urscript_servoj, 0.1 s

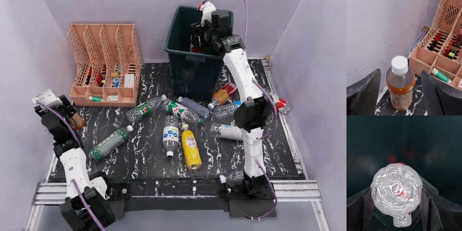R joints 17 130 144 -37 -10 -5, 591 -99 323, 82 42 -38, 47 -88 4, 54. L joints 30 49 30 18 0 0, 289 479 263, 85 52 -1, 52 -85 0, 55. Camera -179 4 954, 51 1 -86, 0 -100 -2
servoj([0.2931, 2.2727, 2.5068, -0.6414, -0.1694, -0.0893]) # right
rq_move(98) # right
servoj([0.5273, 0.8576, 0.5239, 0.3131, 0.0004, 0.0054]) # left
rq_move(97) # left

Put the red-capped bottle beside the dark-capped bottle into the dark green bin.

servoj([0.2927, 2.3401, 2.5117, -0.6323, -0.1649, 0.0393]) # right
rq_move(216) # right
rq_move(94) # left
